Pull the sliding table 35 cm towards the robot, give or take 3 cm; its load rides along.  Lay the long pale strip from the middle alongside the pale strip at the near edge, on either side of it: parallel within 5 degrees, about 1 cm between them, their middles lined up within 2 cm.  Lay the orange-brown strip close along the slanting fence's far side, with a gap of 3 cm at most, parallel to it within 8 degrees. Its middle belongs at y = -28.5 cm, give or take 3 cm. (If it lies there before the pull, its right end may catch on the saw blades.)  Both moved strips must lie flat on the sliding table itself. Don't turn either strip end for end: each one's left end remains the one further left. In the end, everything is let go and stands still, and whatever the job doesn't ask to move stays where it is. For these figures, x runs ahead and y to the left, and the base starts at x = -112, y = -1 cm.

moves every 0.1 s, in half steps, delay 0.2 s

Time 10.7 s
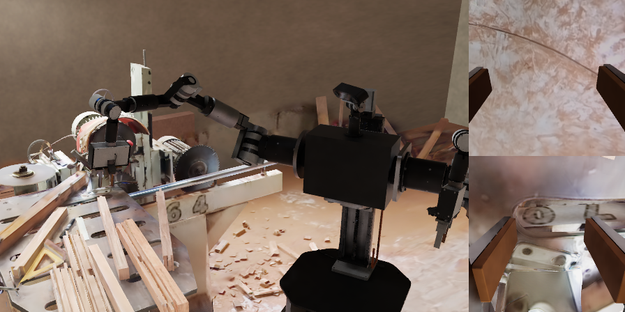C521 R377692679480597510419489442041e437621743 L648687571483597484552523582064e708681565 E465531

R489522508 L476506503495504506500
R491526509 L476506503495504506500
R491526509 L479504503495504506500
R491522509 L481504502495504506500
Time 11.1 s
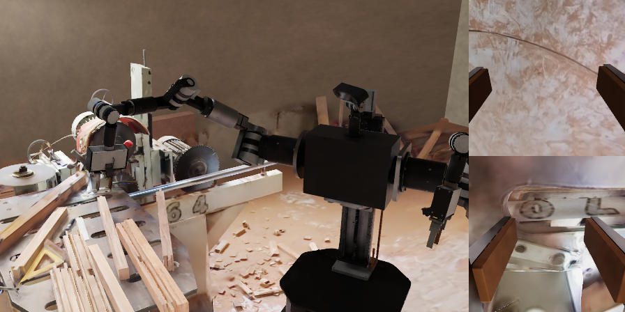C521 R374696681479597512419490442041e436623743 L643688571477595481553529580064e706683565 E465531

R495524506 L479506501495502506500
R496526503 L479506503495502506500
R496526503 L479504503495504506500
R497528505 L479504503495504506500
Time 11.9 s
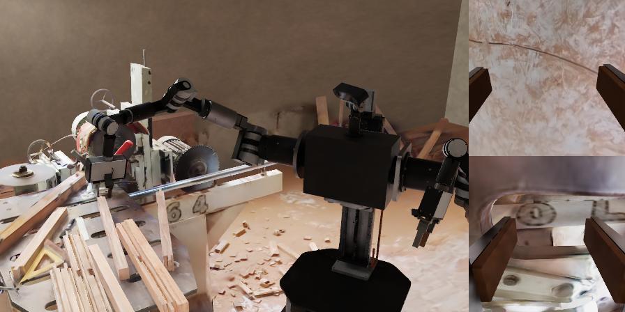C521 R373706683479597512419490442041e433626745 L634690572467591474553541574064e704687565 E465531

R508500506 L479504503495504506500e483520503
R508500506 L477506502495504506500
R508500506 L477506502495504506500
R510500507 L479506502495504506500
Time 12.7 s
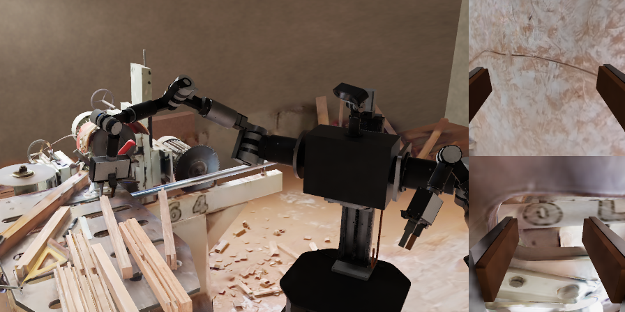C521 R376706685478597512420489442039e433624748 L624691573456584469552553567064e700693567 E465531

R519500512 L477504502495504506500e483524507
R521500515 L479504502496504507500
R525500517 L481504502495504506500
R525500517 L481506502495504506500
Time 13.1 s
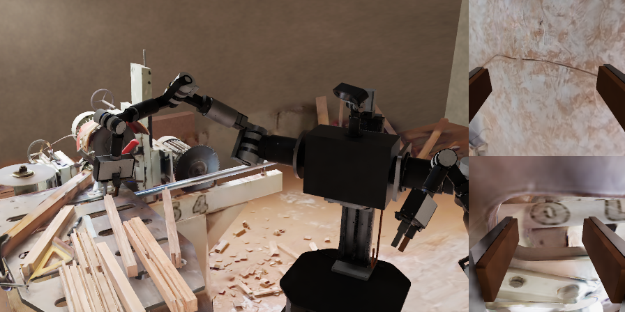C521 R379706687478597512420489442039e434622752 L619692573451580466551558564064e698697567 E465531

R523500516 L479506501495504504500
R523500516 L479504501495502504500
R523500516 L479504502495502506500e483524507
R523500516 L479504502495504506500e484526510
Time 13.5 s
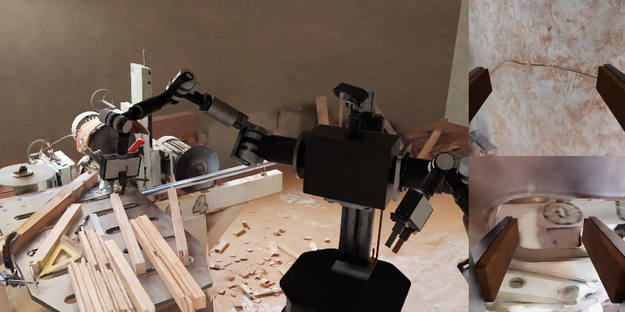C521 R384706691478597512420489442039e434620757 L615693573447576464549563560064e697700568 E465531

R517500511 L486504502
R517500511 L488504501496502503500
R521500515 L481502502495502506500
R523498516 L479504501495504506500
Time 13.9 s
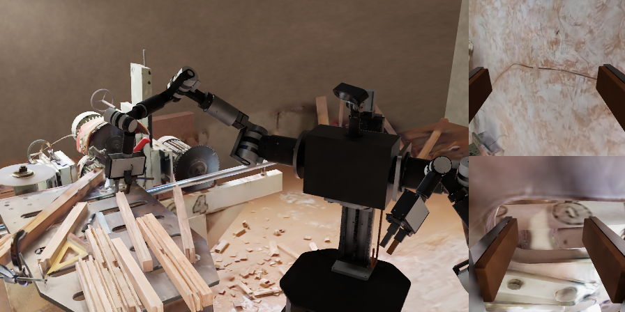C521 R388706694479597512420490441040e435618761 L611693573443573462548567557064e695704569 E465531

R525498517 L479504501495504506500
R525500517 L482504500495502504500e486528511
R525500517 L482506500495504504500e483530511
R524500515 L478504502496504507500
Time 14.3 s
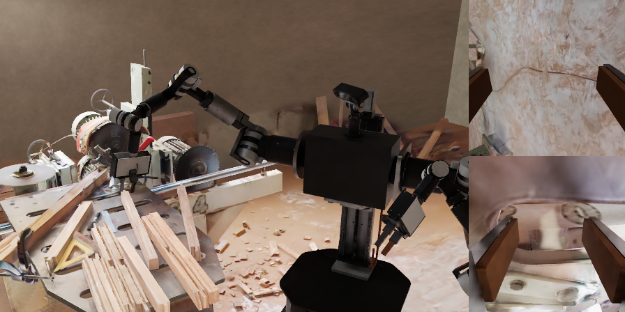C521 R393706696478597512420489441039e436617765 L608694573439569461546571553064e696707571 E465531

R515500510 L488504501
R517500511 L486504502496502503500
R521500516 L481502502495504506500
R522498518 L482504500495504506500e489528512
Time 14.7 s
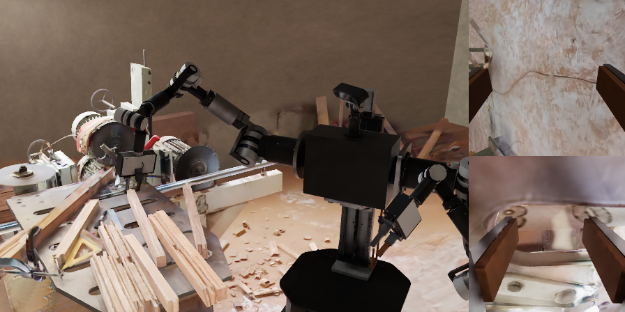C521 R397706699479597512420489441040e437616769 L604694573436565460544574551064e693712573 E465531

R525500517 L480504499495502506500e486528513
R525500517 L478504502495502506500
R523500517 L481506501495504504500
R523500516 L480504499495504504500
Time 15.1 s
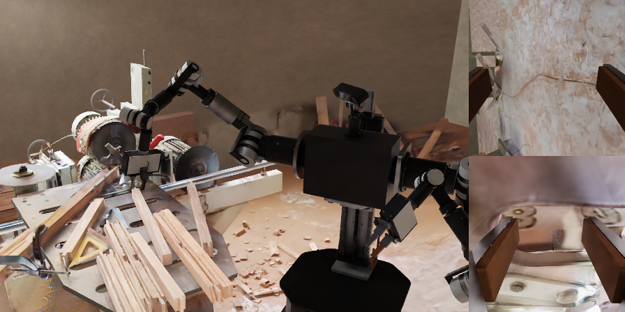C521 R402706702478597512420489441039e437615773 L600695573432560459541579546064e693716575 E465531

R517500511 L488504498
R517500511 L487504500495502504500e485526515
R521500516 L481502501495504506500e485532519
R522500518 L478504502496504507500
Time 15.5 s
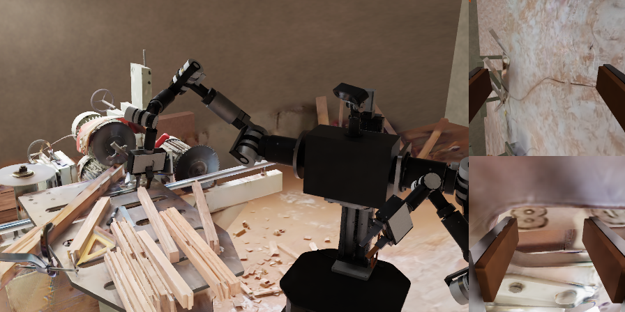C521 R406706705478597512420489441040e438614776 L596695573429556458539581543064e692719576 E465531

R525500517 L480504499495502506500
R525500517 L480506499495502504500
R523498517 L480504499495504504500
R523498517 L480504499495504506500e491528518
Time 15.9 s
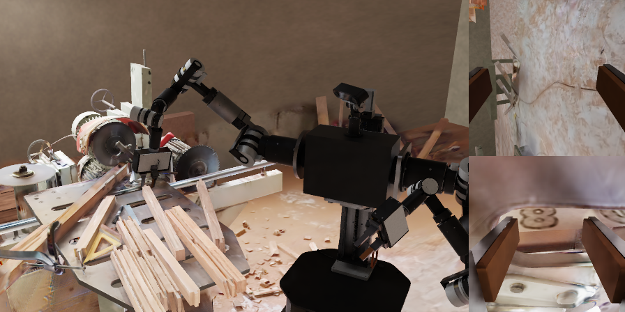C521 R411706709478597512420489441039e439613780 L592696573425551458536585539064e691725579 E465531

R516500513 L487504500e486526518
R516500513 L486504502498502504500
R521500516 L482502500495502506500
R523500517 L480504499495502506500
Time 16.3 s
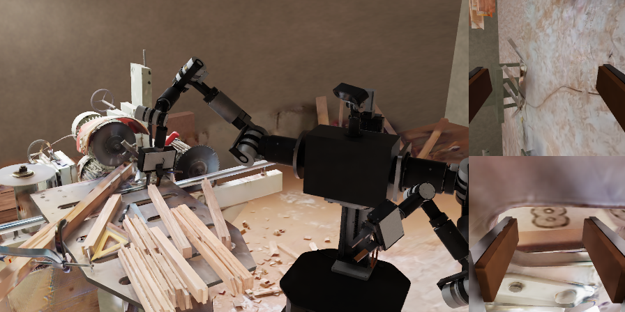C521 R415706712478597512420489441040e441613784 L588696573422547458534587535064e690730582 E465531

R525500517 L480504499495504504500
R525500517 L480504499495504504500
R523500517 L480504499495502506500e489528521
R523500517 L482504500495502506500e488530523
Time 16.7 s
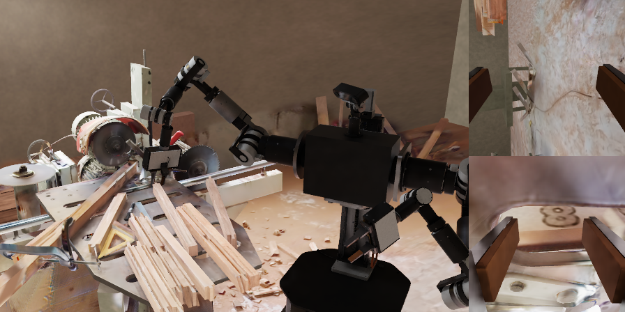C521 R419706715478597512420489441039e442613787 L584696573419541458530590531064e690733584 E465531

R517500511 L487504500
R518500514 L488504498496502503500
R521500516 L483502498495504504500
R523500517 L480504499495504506500
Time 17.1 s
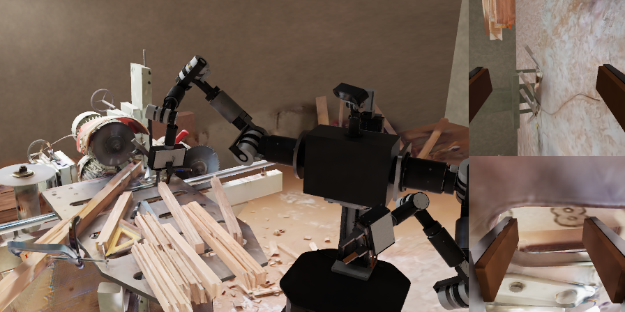C521 R424706718478597512420489441040e443613790 L580697573417537458527592527064e689737587 E465531

R525500517 L479504498495502506500e493524521
R525500517 L481504497495502504500e491524522
R525500517 L480502499495504506500
R523500517 L480504499495504506500
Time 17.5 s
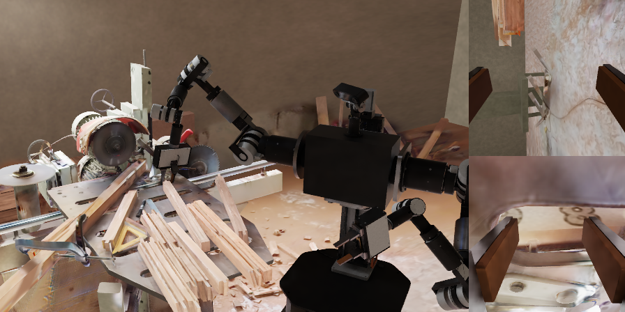C521 R428706721478597512420489441039e444613794 L576697572415532458524594523064e689741590 E465531

R516500513 L488504498
R516500513 L488504498498502504500
R519500515 L481502497495502506500
R523500517 L479504496495502504500
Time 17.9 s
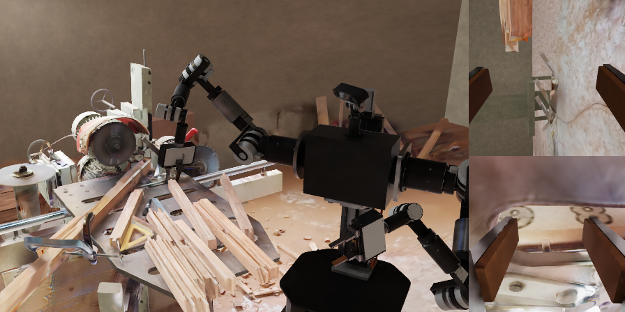C521 R433706725478597512420489441040e445613797 L572698572413527459520596520064e689744593 E465531

R525500517 L479504498495504504500
R525500517 L481502497495502506500e494520520
R525500517 L481504497495502506500e492520523
R525500517 L479504498495504506500
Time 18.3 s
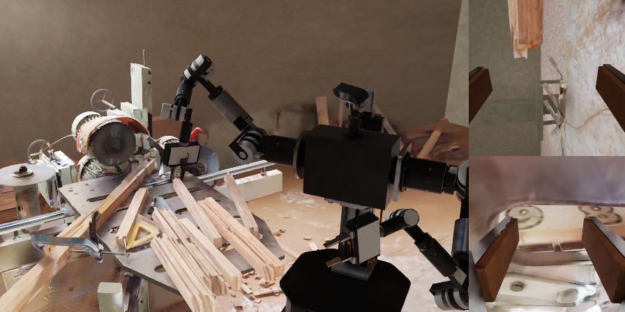C521 R437706728478597512420489441039e447613800 L568698571411521460516597515064e689746595 E465531

R516500513 L488504498
R513500509 L488502498496502503500
R515500510 L479500496495504506500
R513500509 L478504495495502506500
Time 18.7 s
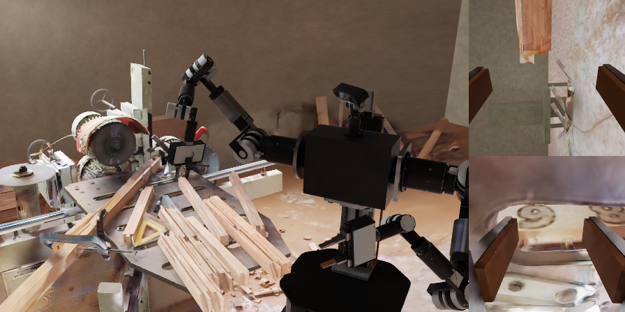C521 R441707731479597512420490441040e448613803 L564698571409516462513599512064e689749598 E465531

R510500507 L478504495495502506500
R508500506 L477504497495504506500
R508500506 L478504495495504506500
R504500505 L478502495495504506500
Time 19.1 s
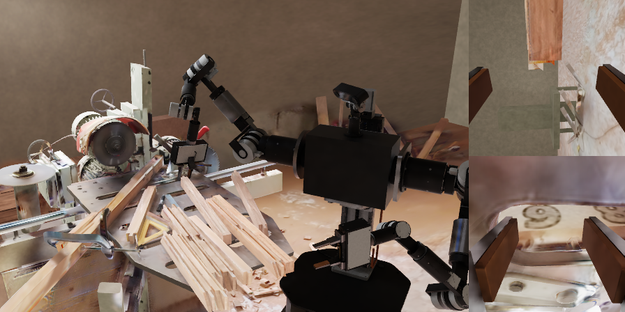C521 R444707733478597512420489441040e449613804 L559698570408510463508599507064e688751600 E465531

R504500502 L478504495495502506500
R503488499 L478504495495502504500
R502476496 L478504495
R500474496 L479500493496502503500
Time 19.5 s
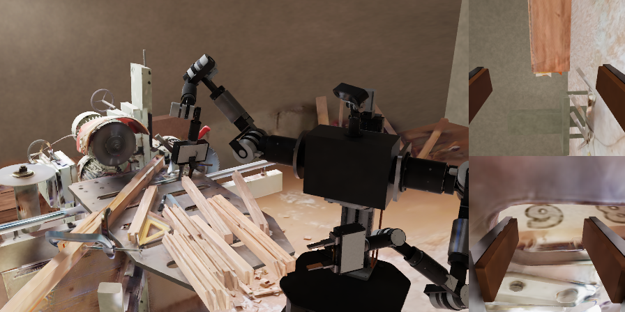C521 R444706733479597512420489441040e449613805 L555698569406504465503600503064e688752601 E465531

R498476495 L480500494
R498478495 L482502495499500502500
R500480496 L484500496
R500484496 L486500497499500502500
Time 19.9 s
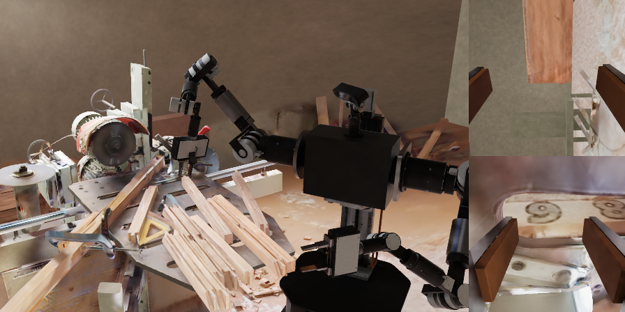C521 R445701733479597512420490441040e450612805 L550699567406501466501600501064e685752602 E465531

R500486496 L488500498
R500486496 L488500496
R499486497 L490500497
R501486498 L490500497
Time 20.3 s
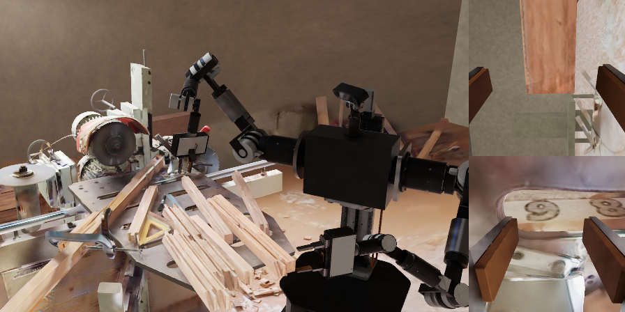C521 R445698732479597512420490441040e452611805 L547699567406500466500600501064e683752603 E465531

R501488498 L490500497
R501490498 L492500498
R501492498 L492500498
R501492498 L494500499
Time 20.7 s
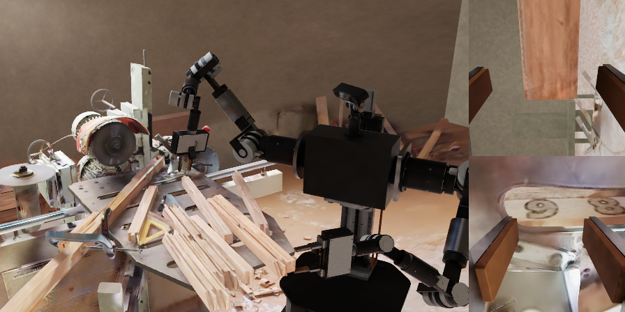C521 R445695731479597512420490441040e452610805 L545699566406500466500600501064e682751602 E465531

R501492498 L495500497
R499494497 L495500497
R499494497 L496498500
R501494498 L496498500
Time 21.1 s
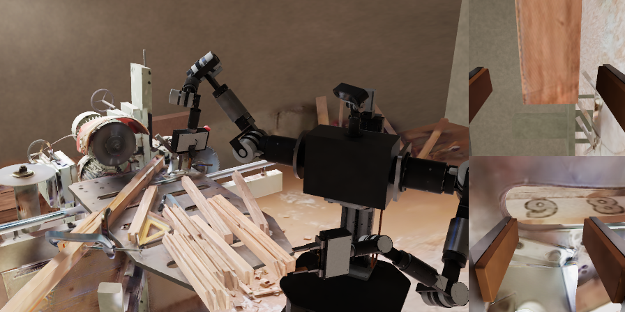C521 R445693731479597512420490441040e453609804 L544699565406500466500600501064e681751602 E465531

R500496500 L496500500
R500496500 L496500500
R501494498 L496500498
R501494498 L496500498
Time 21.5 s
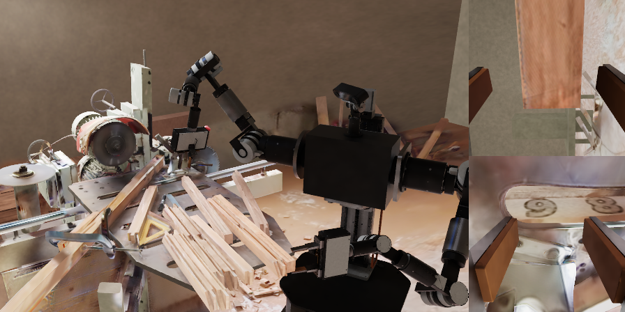C521 R445692731479597512420490441040e453609804 L543699565406500466500600501064e680750602 E465531

R500496500 L496500500
R500496500 L496500500
R501494498 L496500498
R501494498 L496500498
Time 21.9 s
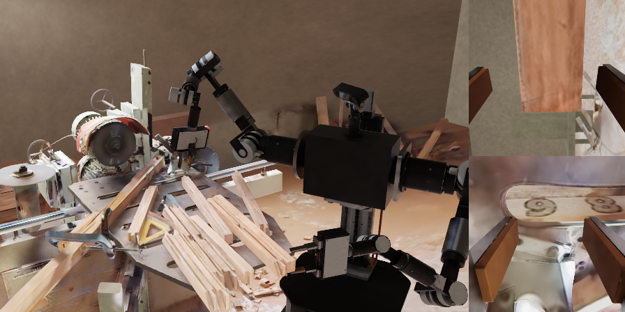C521 R445691731479597512420490441040e453609804 L542699565406500466500600501064e679750602 E465531

R500496500 L496500500
R500496500
Re506492497
hold
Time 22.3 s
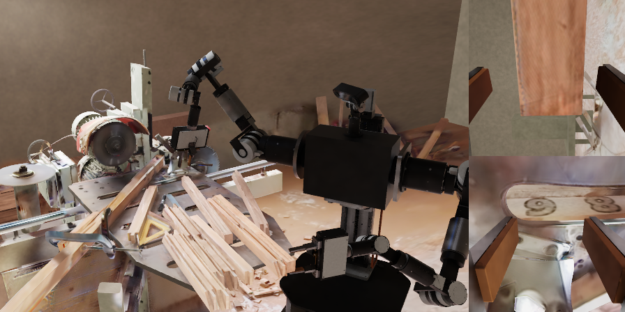C521 R445690730479597512420490441040e454608804 L541699565406500466500600501064e679750602 E465531

hold
hold
hold
L496500498
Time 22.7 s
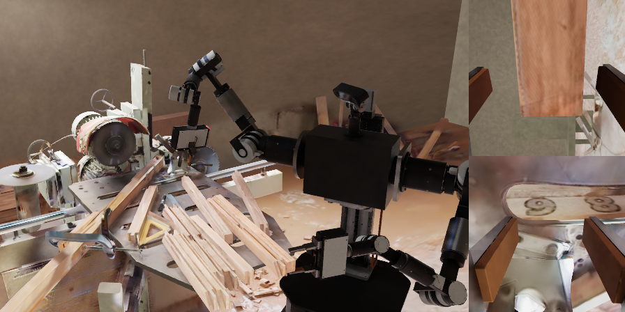C521 R445690730479597512420490441040e455608804 L541699565406500466500600501064e679750602 E465531

L496500498498502499500
L496500500
L496500498
L496500498
L495500497
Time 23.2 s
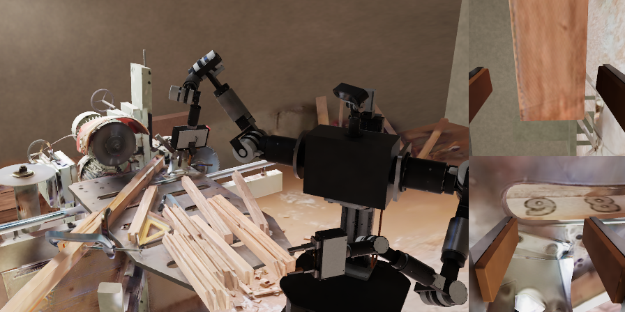C521 R445690730479597512420490441040e455608804 L540699565406500467500600500064e679749601 E465531

L494500499
L496500500499502502500
L496500500
L496502498
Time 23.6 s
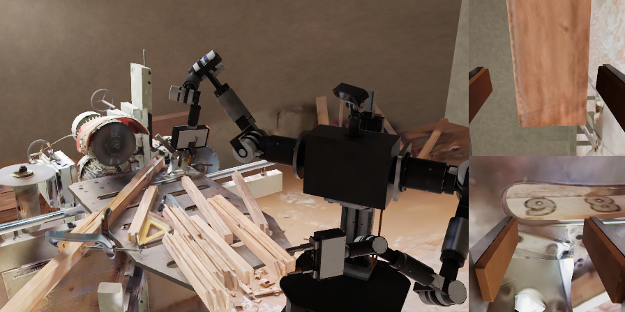C521 R445690730479597512420490441040e455608804 L539699564405500468500600499064e678749601 E465531

L496500498
hold
hold
hold
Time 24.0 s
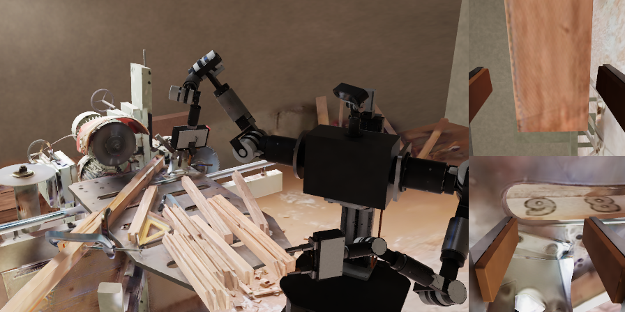C521 R445690730479597512420490441040e455608804 L539699564405499468500600499064e678748601 E465531

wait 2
L500500500503502499470
L499502502503502499470
L500500500500500500488
hold
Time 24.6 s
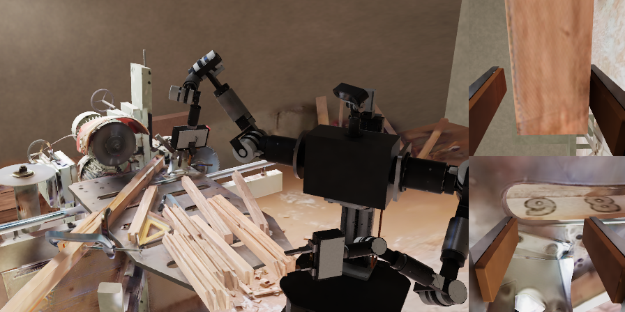C521 R445690730479597512420490441040e455608804 L538699564405500469500600500042e678748601 E465531

L499488502498500499500
L500476504496500498500
L500472504495500497506
L499472502495500497500
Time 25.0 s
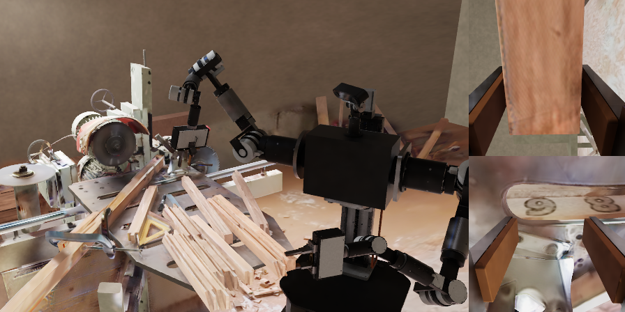C521 R445690730479597512420490441040e455608804 L538698564405500468501600499038e677747600 E465531

L499480502
L500478504496500498500
L500474504496500495500
L500470504495500497500
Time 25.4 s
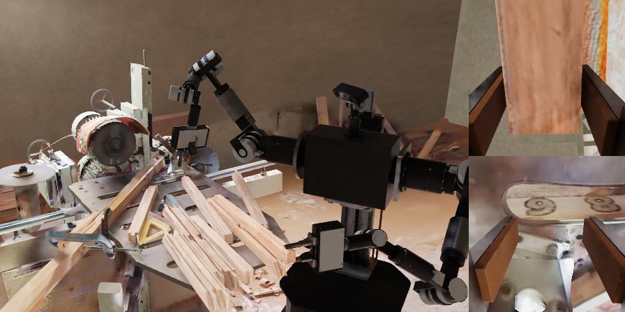C521 R445690730479597512420490441040e455608804 L538693565405501468503600495038e676743597 E465531

L499470502495500497500
L499480502
L499490502
hold
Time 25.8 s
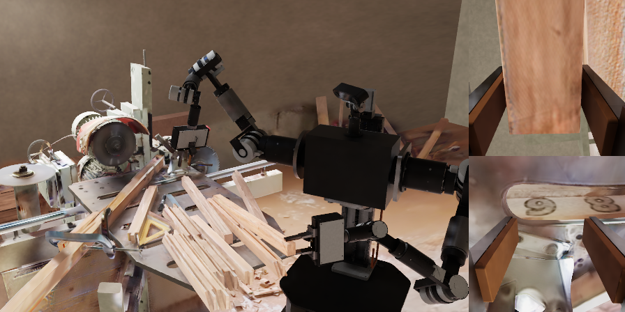C521 R445690730479597512420490441040e455608804 L538687566405502468505599491038e675739594 E465531

hold
hold
R500496491501502503500e504490488
R502480465499506502500e512472464
R506462431496510498500e523454433
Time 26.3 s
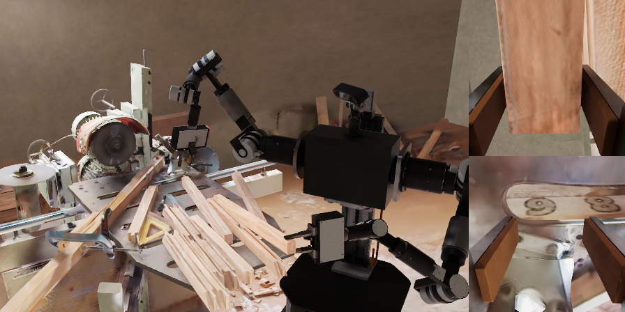C521 R445690730478597512420489441040e455607802 L538686566405502468505599491038e675739593 E465531

R514448395495514497500e534440400
R527444356493516496500e541436368
R545448321490514497500e550442339
R568460294488510496500e558456318
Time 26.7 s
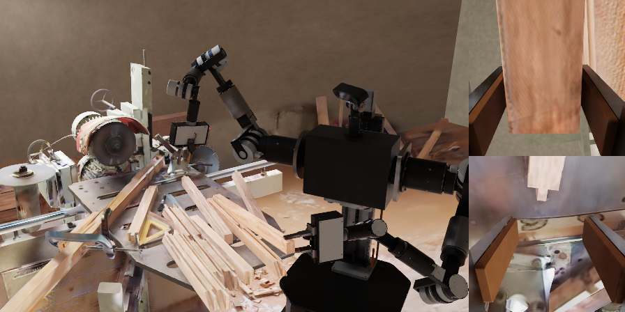C521 R448681712481598510414489449040e461597786 L537686566405502468505599491038e674738593 E465531

R593478280488504492500e562478309
R621498268488500489500e567500303
R644520280488498485500e569522313
R661534299489496483500e571540330
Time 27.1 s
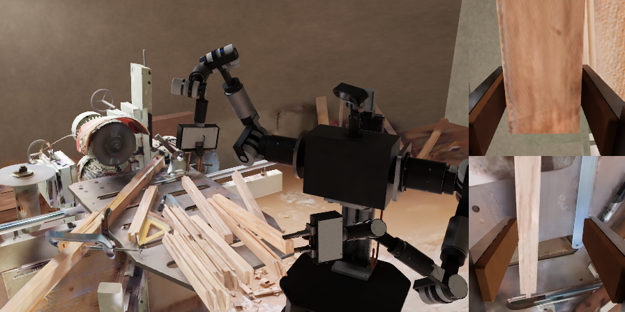C521 R464673667487599502411489456040e473590749 L537686566405502468505599491038e674738593 E465531

R663542332491494482500e568548355
R652542366492492480500e559550384
R622534407495494484500e546542418
R572520452497498492500e528526454
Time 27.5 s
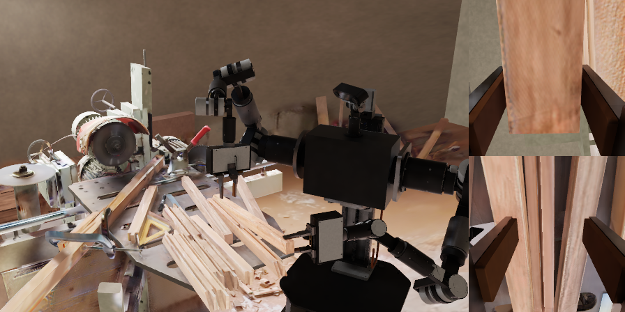C521 R498679626500600492411497454040e488597715 L537686566405502468505599491038e674738593 E465531

R527510482e509510482
R504502497
hold
hold
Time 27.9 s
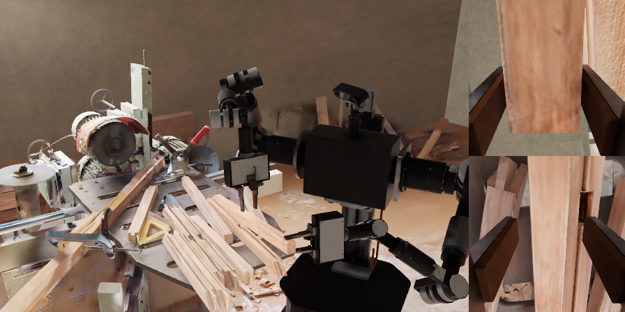C521 R512683616506599490412501452040e493602705 L538686566405502468505599491038e675738593 E465531

hold
R499508502500500500510
R501516503500500500510
R501516503
R499514502e465518493
R499512502e457522491
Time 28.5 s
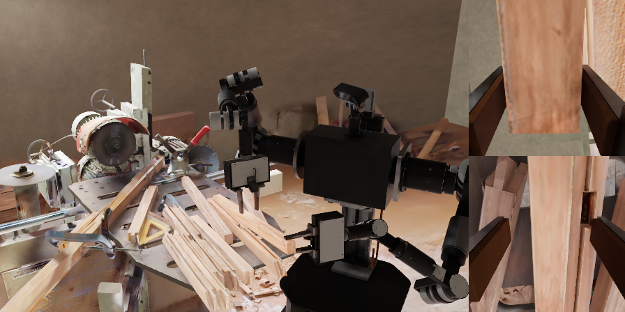C521 R512685616506599490412501452049e492603705 L538686566405502468505599491038e675738593 E465531

R503512499
R503512499
R500510500
R500508500e471520491
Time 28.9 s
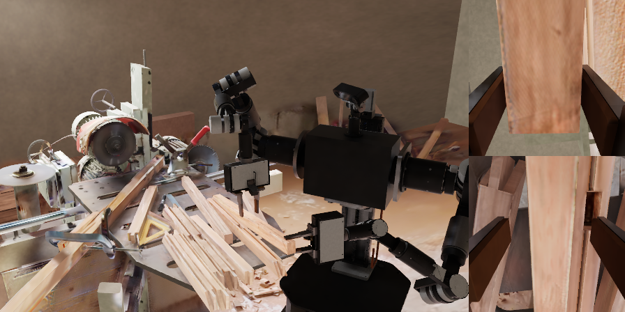C521 R512687616506599490412501452049e487605704 L538686566405502468505599491038e675738593 E465531

R500508500e464524490
R503506499
R500506500
R500506500
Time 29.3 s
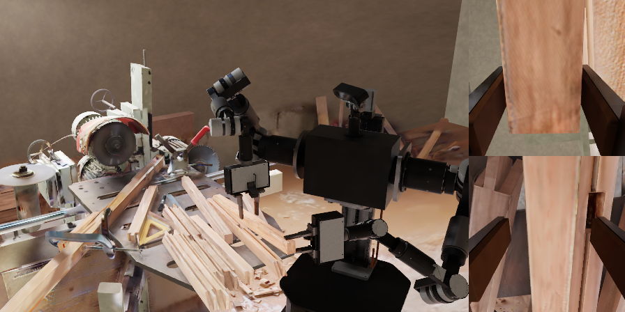C521 R512689616506599490412501452049e483608702 L538686566405502468505599491038e675738593 E465531

R500506500e485512494
R500506500e483514493
R503504499
R500504500
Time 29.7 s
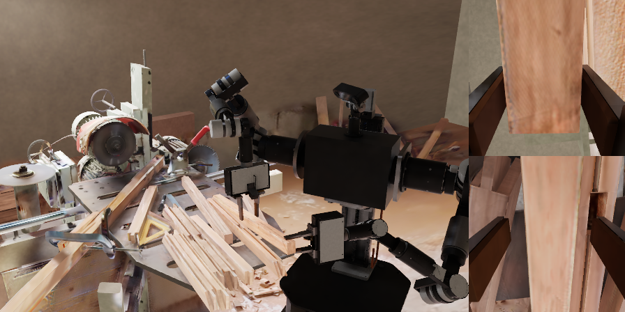C521 R512690616506599490412501452049e481610702 L538686566405502468505599491038e675738593 E465531

R500506500
R500506500
R500504500
R500504500
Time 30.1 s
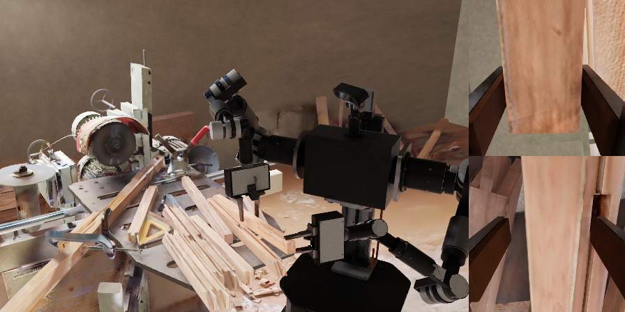C521 R512691616506599490412501452049e480610701 L538686566405502468505599491038e675738593 E465531

R500506500
R500506500
R500504500e491508495
Re491508495
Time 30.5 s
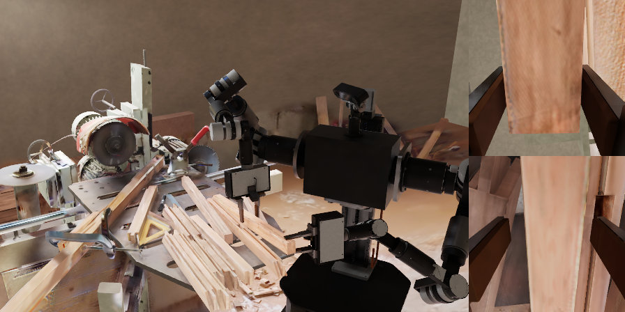C521 R513692616506599490412501452049e480611701 L538686566405502468505599491038e675738593 E465531

hold
hold
hold
hold
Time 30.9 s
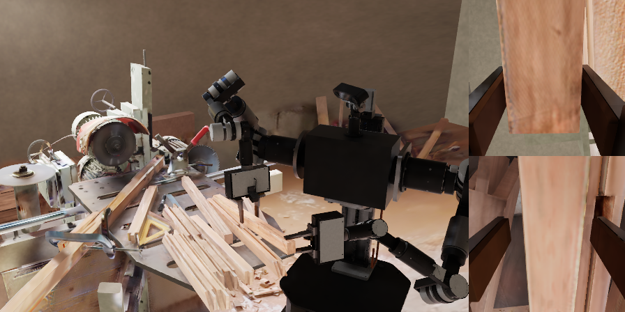C521 R512693615506599490412501452049e479612701 L538686566405502468505599491038e675738593 E465531

hold
R500500500500500500463
R500500500500500500463
R500500500500500500483
R500500500500500500485
R500500500500500500485
